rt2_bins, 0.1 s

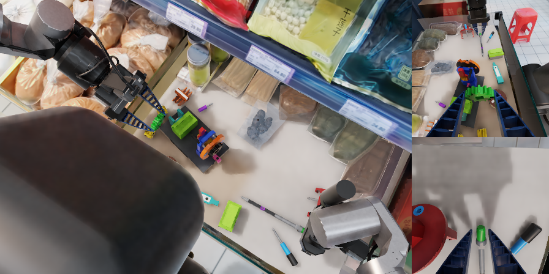R 288 -308 19, 0 -3 -100, -100 -5 0, 25. L 284 137 204, 3 -83 -56, -100 0 -5, 43. Camera 112 -112 886, 28 18 -94, 54 -84 0

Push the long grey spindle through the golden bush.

0 128 128 128 129 127 128 255 128 128 128 128 128 128 255
